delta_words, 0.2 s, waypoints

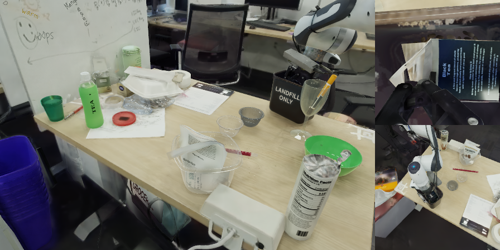R 440 436 936, -20 97 10, -46 -19 87, 74. Camera 522, 1 53 85, 100 -2 0

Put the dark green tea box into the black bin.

R tipaway 0 open 14
